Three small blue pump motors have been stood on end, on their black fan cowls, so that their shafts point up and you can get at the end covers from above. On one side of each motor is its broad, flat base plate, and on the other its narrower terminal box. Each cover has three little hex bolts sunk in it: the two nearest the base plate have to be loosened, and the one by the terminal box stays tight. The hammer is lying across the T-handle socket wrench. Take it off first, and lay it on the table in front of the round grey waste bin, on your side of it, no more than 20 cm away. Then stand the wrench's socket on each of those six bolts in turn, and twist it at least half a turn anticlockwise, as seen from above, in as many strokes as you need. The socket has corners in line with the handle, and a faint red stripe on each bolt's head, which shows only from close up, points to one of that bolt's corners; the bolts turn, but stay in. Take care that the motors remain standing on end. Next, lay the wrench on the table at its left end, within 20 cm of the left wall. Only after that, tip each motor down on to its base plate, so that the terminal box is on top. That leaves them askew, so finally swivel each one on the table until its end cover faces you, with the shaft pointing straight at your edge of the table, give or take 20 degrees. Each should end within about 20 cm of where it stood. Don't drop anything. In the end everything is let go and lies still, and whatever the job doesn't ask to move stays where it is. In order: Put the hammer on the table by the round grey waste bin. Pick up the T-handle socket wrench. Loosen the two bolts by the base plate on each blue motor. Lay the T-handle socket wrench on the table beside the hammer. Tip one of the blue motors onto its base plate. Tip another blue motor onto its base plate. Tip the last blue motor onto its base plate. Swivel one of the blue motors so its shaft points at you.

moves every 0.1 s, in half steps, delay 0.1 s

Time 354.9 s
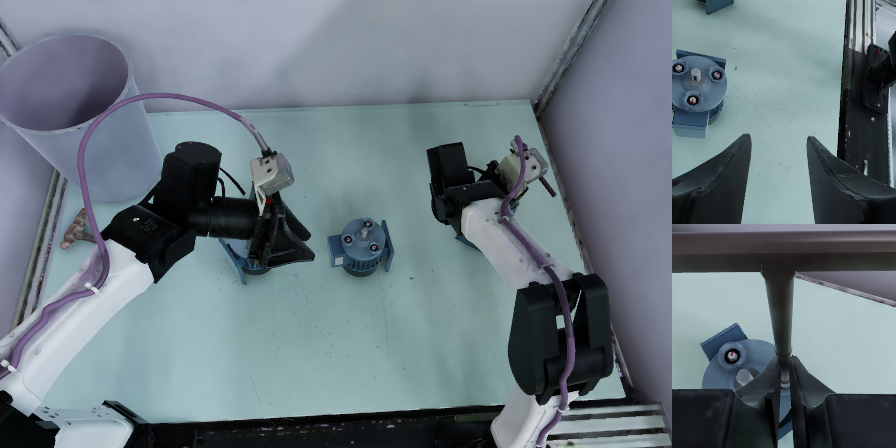C561 R591691368588531537539498408007 L496663331594533510521468408039

hold
R500494500502500500494
R500486498504500503494
R500486498
R502486498
R500486498
R500486498
R498486498
R498486498
R498486498
R500486500
R500490502
R497494504
R497498504
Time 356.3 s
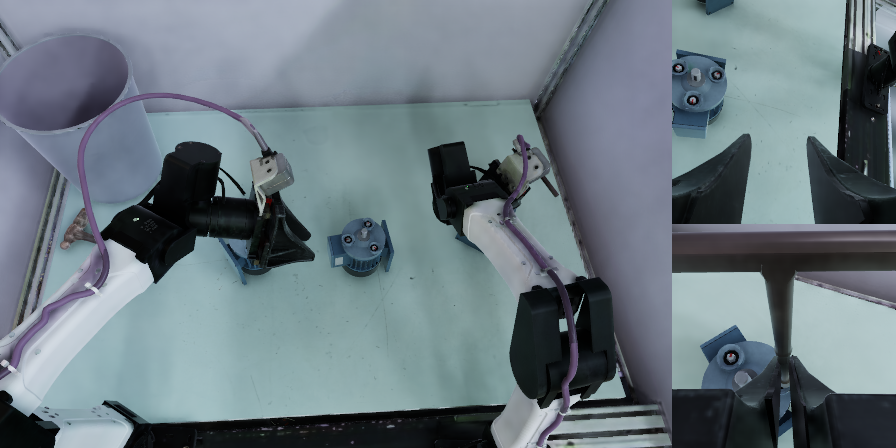C561 R591689368588531537539499408007 L496663331594533510521468408039

R497500504
R497500504
R497500504
R497500504
R499500504
R499500504
R499500504
R497498504
R497498504
R499498504
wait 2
R497498504
R497498504
R501500504
R507504507
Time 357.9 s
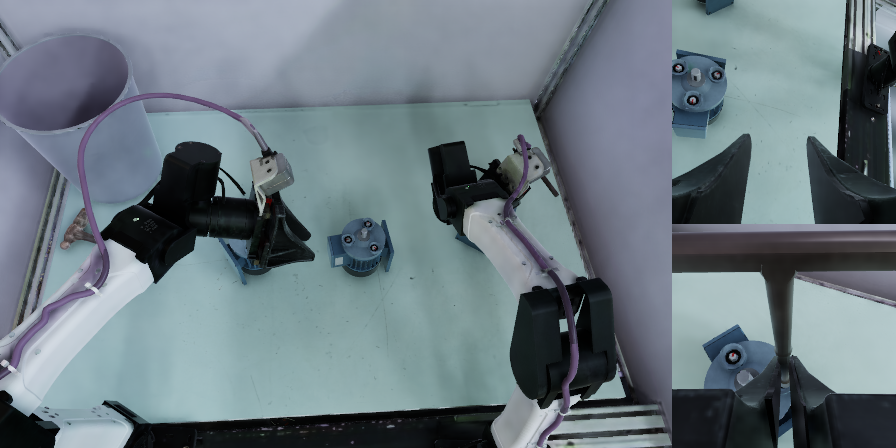C561 R590689368587531538540500408007 L496663331594533510521468408039

R505504505
R503504504
R506506501
R506506501
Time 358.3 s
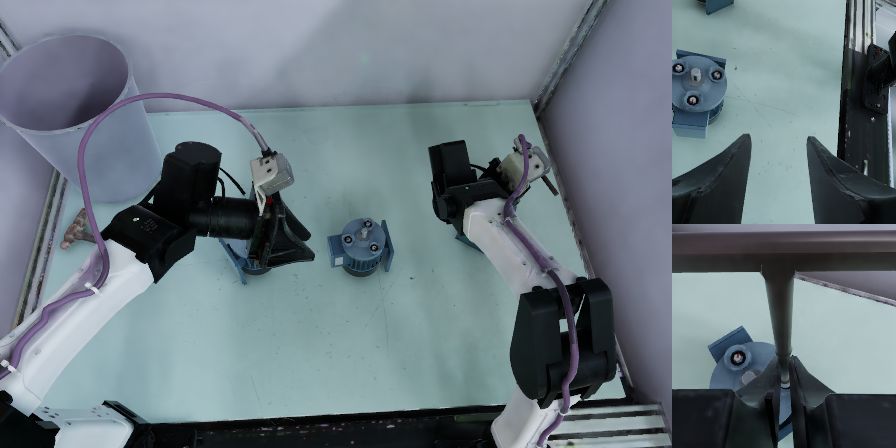C561 R590689369587531538540501408007 L496663331594533510521468408039

R506506501
R506506499
R504506499
R504508499
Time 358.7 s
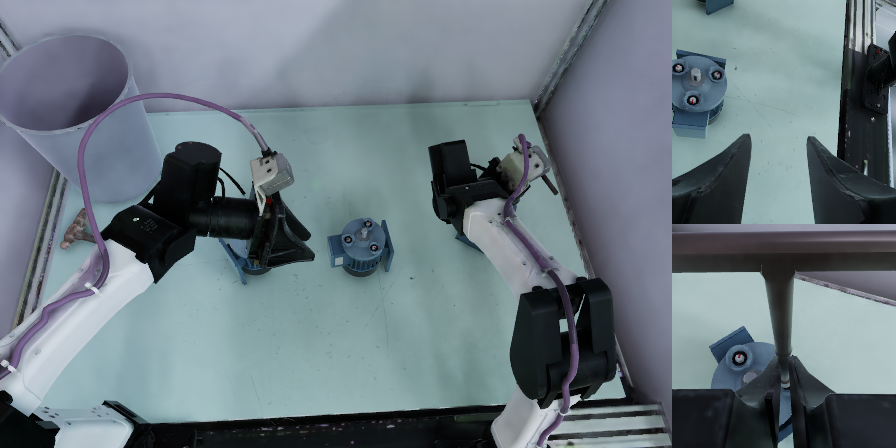C561 R590689369587531539540501408007 L496663331594533510521468408039

R504508499
R504508499
R502508498
R500508498
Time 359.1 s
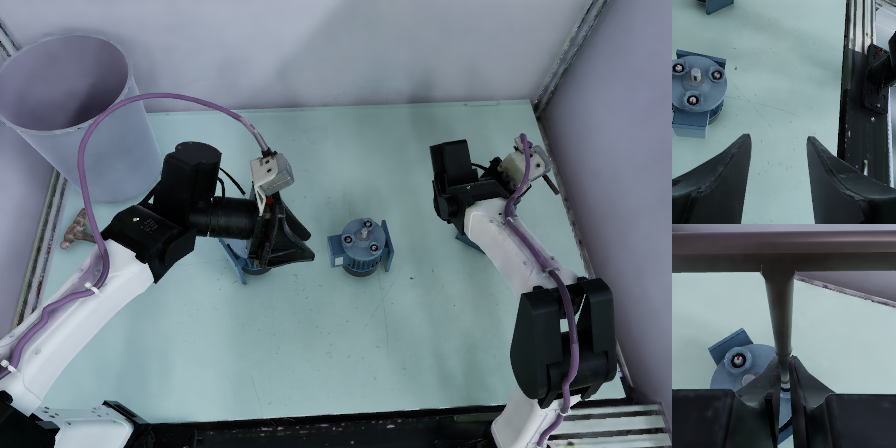C561 R591689369587531538540501408007 L496663331594533510521468408039

R500508498
R500508498
R500508498
R500506498
R500506498
R500506498
R500506498
R500506498
R500506498
R500506498
R500506498
R500504498
hold
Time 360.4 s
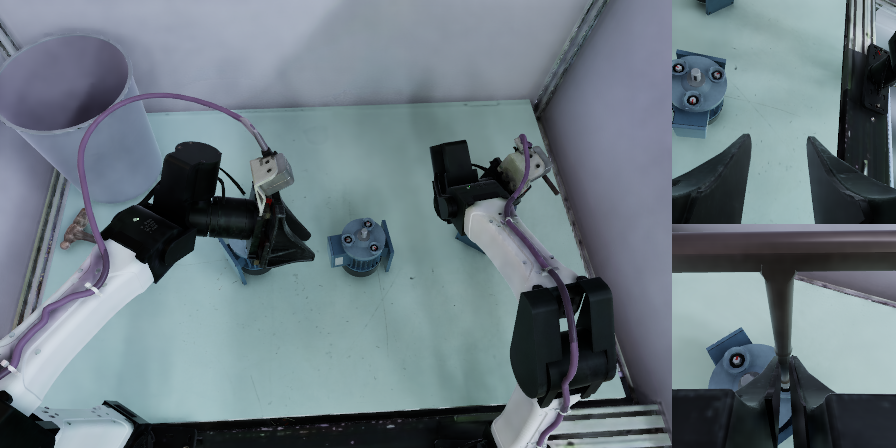C561 R591689369587531538540501408007 L496663331594533510521468408039

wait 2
R496500499
R494502499
R494502499
R494500499
R494498499
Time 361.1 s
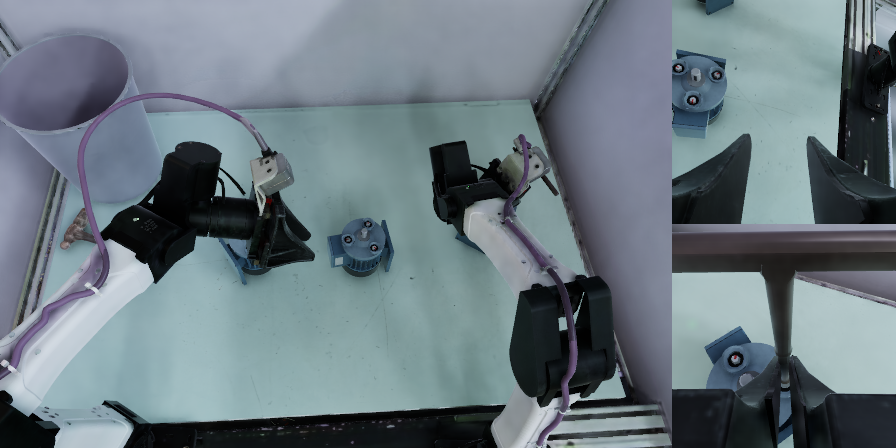C561 R591690369587531538540500408007 L496663331594533510521468408039

R494498499
R494498499
R494498499
R496496499
R498496500
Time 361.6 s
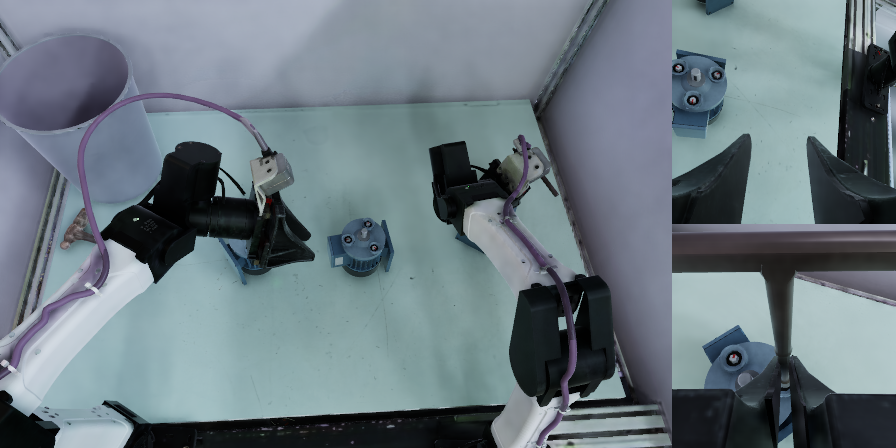C561 R591690368587531537539500408007 L496663331594533510521468408039

R498494502
R500494502
R499494504
R499494504
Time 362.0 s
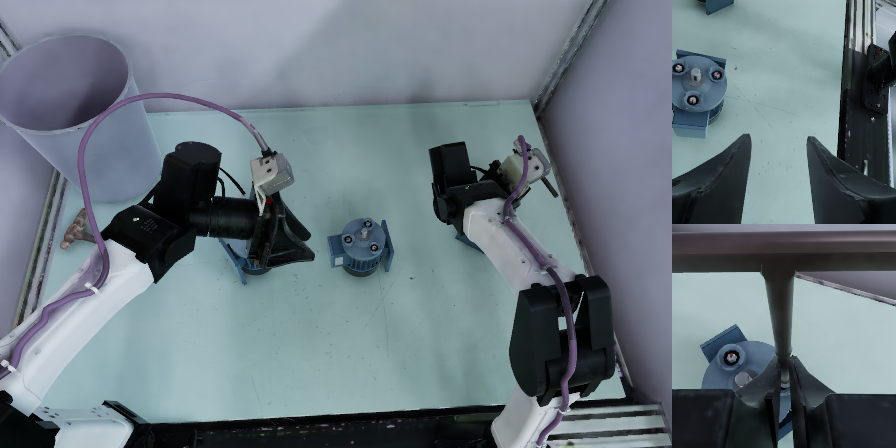C561 R591690368587532537539499408007 L496663331594533510521468408039

R499494504
R499494504
R499494504
R499494504
R499494504
R499494504
R499494504
R500496502
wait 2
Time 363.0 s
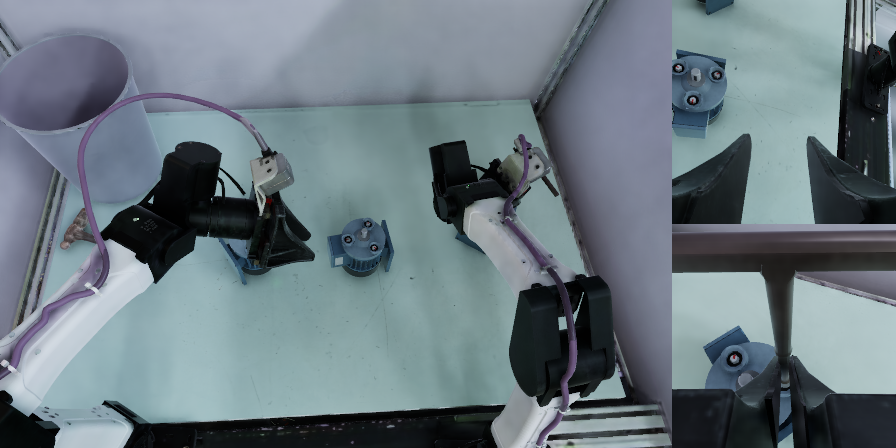C561 R591690369587531538540500408007 L496663331594533510521468408039

hold
R500500500
R498500502
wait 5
R500504500498500500494
R500508500
R500512500
R500514500496500499494
R500514500
R500516500494500499494
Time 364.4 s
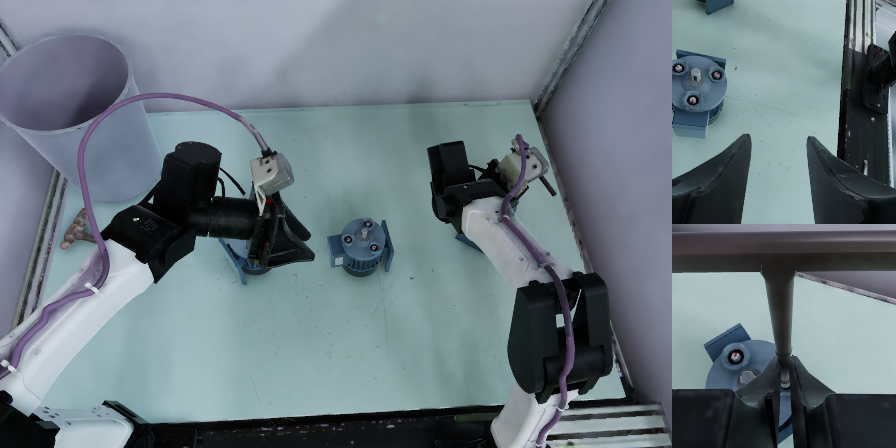C561 R591691369587531537539499408007 L496663331594533510521468408039

R500516500
R500518500494500501494
R500520500494500501494
R500522500494500501494
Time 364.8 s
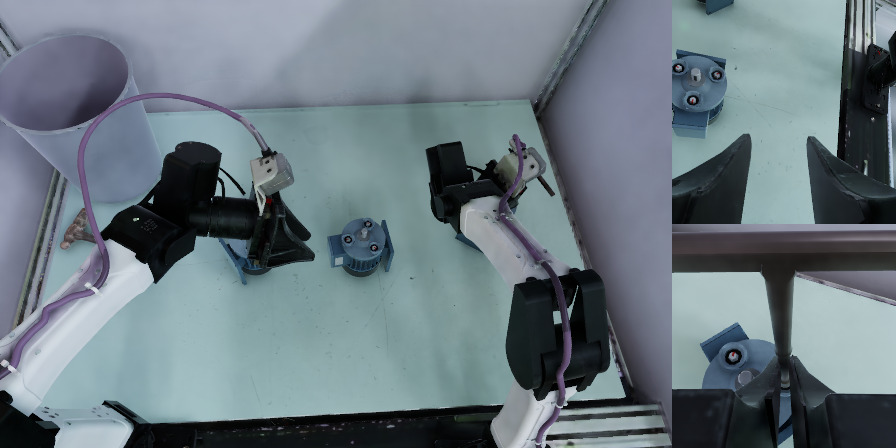C561 R591692369588531536539497408007 L496663331594533510521468408039

R498526500492500501494
R500500500500500500494
hold
hold
